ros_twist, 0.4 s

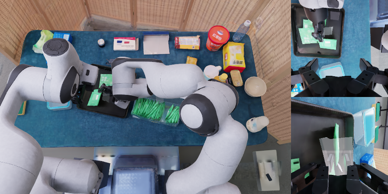R 412 220 76, 8 76 -65, 8 64 76, 24. L 329 250 300, -2 3 -100, -100 2 2, 85. Camera 43 -30 1143, 33 2 -94, 12 -99 2

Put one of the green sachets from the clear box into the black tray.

right_twist: {linear: {x: 0.000, y: -0.002, z: 0.003}, angular: {x: 0.00, y: 0.00, z: 0.00}}
right_gripper: {position: 0.024}
left_twist: {linear: {x: 0.000, y: 0.000, z: 0.000}, angular: {x: 0.00, y: 0.00, z: 0.00}}
left_gripper: {position: 0.085}
